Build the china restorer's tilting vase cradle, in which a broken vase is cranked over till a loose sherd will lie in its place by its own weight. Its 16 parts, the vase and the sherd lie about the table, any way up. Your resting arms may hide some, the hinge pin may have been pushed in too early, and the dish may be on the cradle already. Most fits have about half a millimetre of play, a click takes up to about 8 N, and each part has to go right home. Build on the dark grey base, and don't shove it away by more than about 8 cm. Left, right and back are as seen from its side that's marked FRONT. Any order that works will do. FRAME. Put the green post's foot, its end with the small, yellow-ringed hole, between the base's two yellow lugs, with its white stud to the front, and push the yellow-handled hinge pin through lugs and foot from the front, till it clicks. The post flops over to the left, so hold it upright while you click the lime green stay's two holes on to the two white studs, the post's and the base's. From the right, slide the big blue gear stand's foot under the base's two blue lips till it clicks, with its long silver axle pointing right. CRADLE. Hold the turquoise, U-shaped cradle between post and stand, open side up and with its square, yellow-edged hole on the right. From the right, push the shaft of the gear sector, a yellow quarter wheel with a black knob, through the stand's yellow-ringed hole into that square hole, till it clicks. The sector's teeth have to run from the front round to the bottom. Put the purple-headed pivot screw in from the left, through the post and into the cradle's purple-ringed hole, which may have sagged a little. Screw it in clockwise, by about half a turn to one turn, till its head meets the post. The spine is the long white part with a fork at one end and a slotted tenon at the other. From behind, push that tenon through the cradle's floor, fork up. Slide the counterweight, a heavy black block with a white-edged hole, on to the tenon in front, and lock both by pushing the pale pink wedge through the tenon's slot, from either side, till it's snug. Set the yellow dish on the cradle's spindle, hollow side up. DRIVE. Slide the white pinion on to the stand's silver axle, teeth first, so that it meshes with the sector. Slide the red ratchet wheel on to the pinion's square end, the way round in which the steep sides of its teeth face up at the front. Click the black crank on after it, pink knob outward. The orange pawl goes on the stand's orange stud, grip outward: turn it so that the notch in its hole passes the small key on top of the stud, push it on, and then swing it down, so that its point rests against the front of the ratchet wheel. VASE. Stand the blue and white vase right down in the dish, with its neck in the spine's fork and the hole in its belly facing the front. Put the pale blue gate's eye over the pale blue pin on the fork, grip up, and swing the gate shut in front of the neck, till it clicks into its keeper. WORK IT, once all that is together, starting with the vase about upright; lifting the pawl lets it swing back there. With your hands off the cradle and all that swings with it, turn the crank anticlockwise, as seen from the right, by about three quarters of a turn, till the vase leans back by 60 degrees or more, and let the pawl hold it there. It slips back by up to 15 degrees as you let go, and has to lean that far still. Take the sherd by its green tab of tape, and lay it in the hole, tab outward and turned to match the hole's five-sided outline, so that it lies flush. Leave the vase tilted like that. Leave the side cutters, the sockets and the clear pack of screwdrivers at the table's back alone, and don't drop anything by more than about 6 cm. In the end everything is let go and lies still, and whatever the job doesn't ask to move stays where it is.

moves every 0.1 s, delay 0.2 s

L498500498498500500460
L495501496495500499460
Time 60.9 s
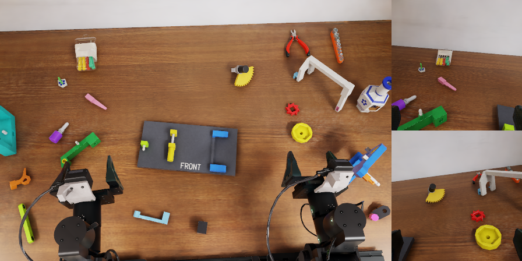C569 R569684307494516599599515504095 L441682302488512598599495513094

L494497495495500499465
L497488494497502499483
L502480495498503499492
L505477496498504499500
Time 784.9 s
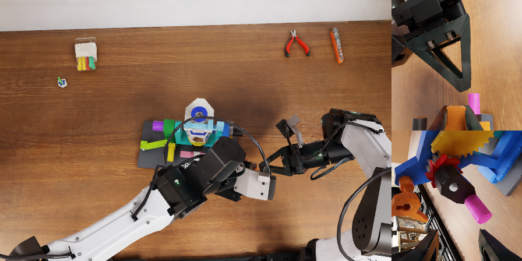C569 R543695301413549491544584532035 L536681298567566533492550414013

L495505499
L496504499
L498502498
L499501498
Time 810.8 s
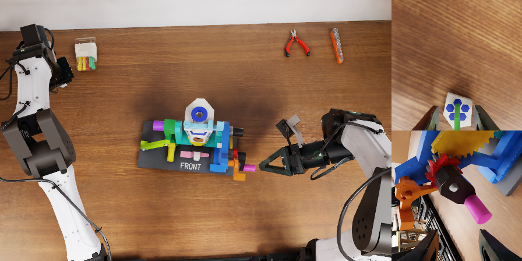C569 R543695301413549491544584533035 L397725378484594530589501545030

hold
L503500501500501500470
L505500502500501500470
L505500502500501500492
L504500501
L503500501
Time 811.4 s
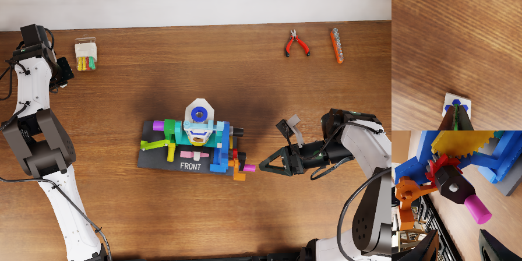C569 R543695301413549491544584533035 L397725378484594530589501545003

L503500500
L503500501
L502500500
L502500500
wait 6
L505483494500504498498
L507465488500507495498
L517451477501513491498
L523436472505518489498
L528428468508521487498
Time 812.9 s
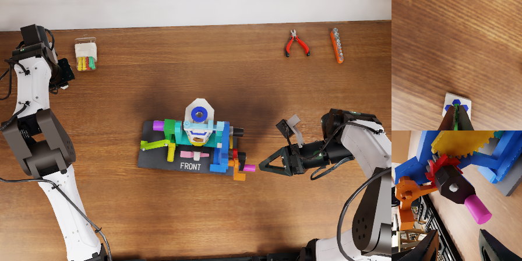C569 R543695301413549491544584533035 L400724376488595527591499541003

L530429463509523486498
L534438458510523485498
L538447455510524485498
L536455458510521486498
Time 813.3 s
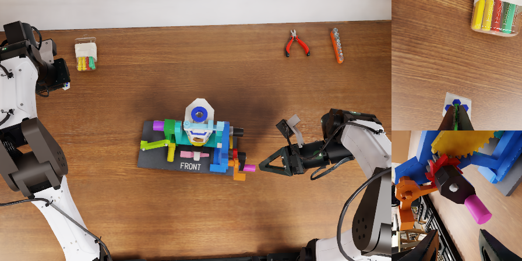C569 R543695301413549491544584533035 L409706366506594532596486523003

L533460462510519488498
L531464464510517489498
L523472473507512491498
L522473473508511491498
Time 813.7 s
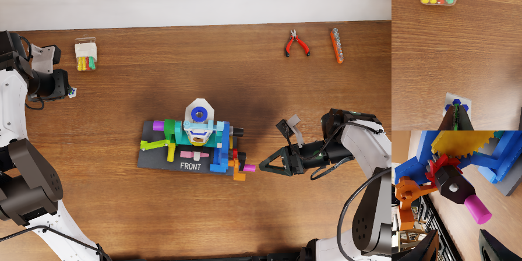C569 R543695301413549491544584533035 L419695354525590536596473501003

L524474469509511491498
L527471463510512490498
L521472473510510492498
L523473473510510492498
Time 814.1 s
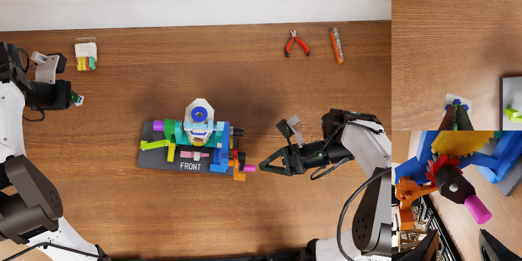C569 R543695301413549491544584533035 L426691346536585537593466489003

L526477468510510491498
L530476462511511490498
L523477471510509492498
L524477472511509492498
